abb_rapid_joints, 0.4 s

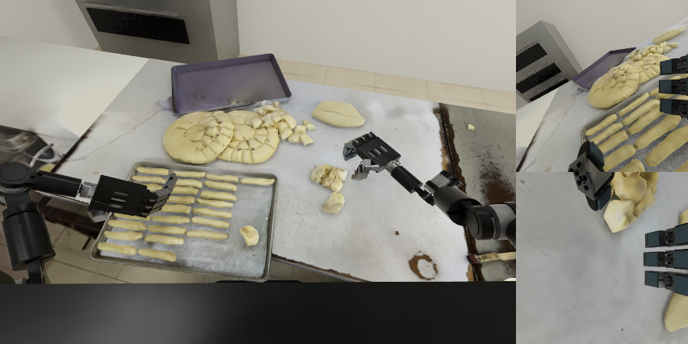R joints 132 -52 -92 1 -39 -57 37, 640 -413 76, -6 -6 -100, -97 22 5, 84, tips -113 -51 139, -138 -147 136, -113 -167 137, -87 -185 130. L joints -77 -66 -146 98 -72 -118 -13, 475 415 230, 89 31 -32, 31 -95 -4, 114, tips -111 41 144, -161 174 130, -136 197 129, -109 215 122. Torso joints 345. Base. Camera 43 2 934, 56 0 -83, -1 -100 0
T_ROB_R: MoveAbsJ [131.7,-51.8,-92.5,0.5,-39.3,-56.6,37.5], vmax, fine, tool0;
T_ROB_R: g_MoveTo 84.4;
T_ROB_R: Set_thumb [-112.6,-51.2,139.5];
T_ROB_R: Set_index [-137.7,-146.6,136.4];
T_ROB_R: Set_middle [-112.5,-166.8,136.9];
T_ROB_R: Set_ring [-87.0,-185.1,129.6];
T_ROB_L: MoveAbsJ [-76.8,-66.2,-145.8,97.8,-71.9,-118.1,-12.9], vmax, fine, tool0;
T_ROB_L: g_MoveTo 114.0;
T_ROB_L: Set_thumb [-111.4,41.3,144.1];
T_ROB_L: Set_index [-160.7,174.0,129.8];
T_ROB_L: Set_middle [-136.1,196.9,129.3];
T_ROB_L: Set_ring [-108.5,214.6,121.8];
Set_torso [345.4];
Set_base [0.0,0.0,0.0];

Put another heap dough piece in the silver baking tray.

T_ROB_R: MoveAbsJ [133.5,-52.3,-93.0,3.9,-36.6,-57.2,35.2], vmax, fine, tool0;
T_ROB_R: g_MoveTo 83.6;
T_ROB_R: Set_thumb [-112.6,-50.9,139.6];
T_ROB_R: Set_index [-138.3,-147.2,136.2];
T_ROB_R: Set_middle [-113.2,-167.6,136.7];
T_ROB_R: Set_ring [-87.4,-185.5,129.5];
T_ROB_L: MoveAbsJ [-77.7,-65.9,-146.7,99.8,-72.9,-120.1,-15.4], vmax, fine, tool0;
T_ROB_L: Set_thumb [-111.6,41.4,144.0];
T_ROB_L: Set_index [-160.5,173.7,129.9];
T_ROB_L: Set_ring [-108.6,214.7,121.8];
Set_torso [327.6];
Set_base [0.0,0.0,0.1];
